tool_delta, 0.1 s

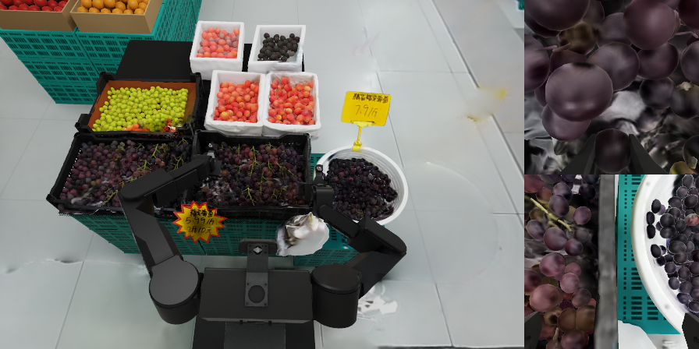R 237 1045 543, 1 83 56, 100 1 -2, 99. L -196 1133 676, 11 95 30, 99 -7 -12, 22. Camera 1181, 2 86 51, 100 -2 0

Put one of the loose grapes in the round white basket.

R502501498500501500500 L501501497500500500497
